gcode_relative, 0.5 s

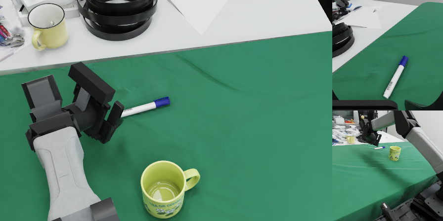R 630 13 58, 57 -68 -46, -80 -59 -12, 61. Camera 144 -6 778, 54 -13 -83, -21 -98 1

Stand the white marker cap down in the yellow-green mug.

G91 G1 X5.2 Y-9.5 Z-3.8 A-0.6 B1.1 C0.9 S61.6
